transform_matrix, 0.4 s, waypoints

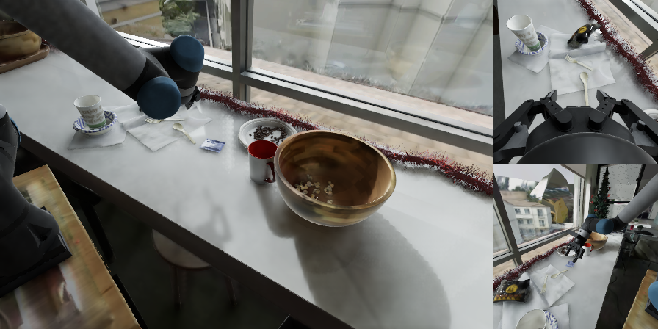R 482 154 143, 8 58 -81, 99 -12 2, 85. Camera 137 -539 587, 52 53 -67, 73 -68 2
matrix: 0.087 0.993 0.082 0.482 0.806 -0.118 0.581 0.154 0.586 0.015 -0.810 0.143; gripper: 0.085

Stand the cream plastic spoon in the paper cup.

matrix: 0.047 0.999 0.024 0.527 0.862 -0.053 0.504 0.125 0.505 -0.003 -0.863 0.107
